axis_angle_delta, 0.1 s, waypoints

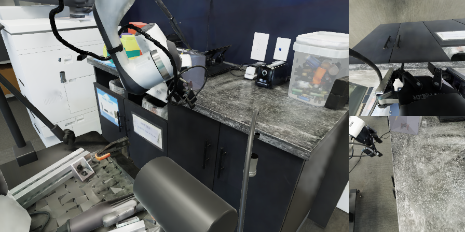R 656 195 12, 50 0 -86, -1 100 -1, 80. Camera 87 -401 401, 57 67 -48, 76 -65 0

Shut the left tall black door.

position: -1.9 -0.4 0.4; rotation: 0.23 0.68 -0.69 1.8; gripper: 8.8
